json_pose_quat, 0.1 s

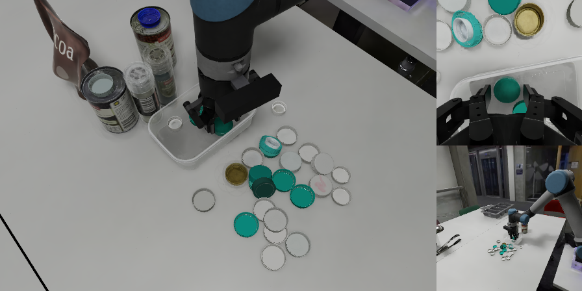R 592 66 34, 0 0 -100, 98 -20 0, 45. Camera 808 298 547, -30 -34 -89, -74 67 -1
{"arm": {"position": [0.592, 0.066, 0.034], "rotation": [0.001, -0.774, -0.633, -0.002], "gripper": 0.045}}

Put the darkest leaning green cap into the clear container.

{"arm": {"position": [0.592, 0.067, 0.039], "gripper": 0.051}}
